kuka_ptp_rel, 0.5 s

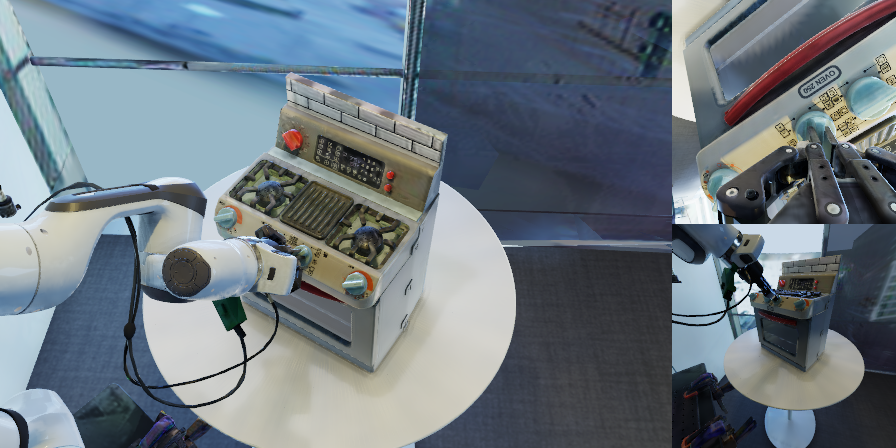R joints -16 -22 29 -152 81 173 -36, 529 31 367, 71 11 -70, 27 87 41, 10. Camera 21 -526 1338, 48 44 -76, 67 -74 0

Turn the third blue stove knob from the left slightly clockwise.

PTP_REL {A1 -0.67, A2 -0.09, A3 0.98, A4 0.27, A5 1.38, A6 -0.04, A7 20.64}
GRIP(0.1)
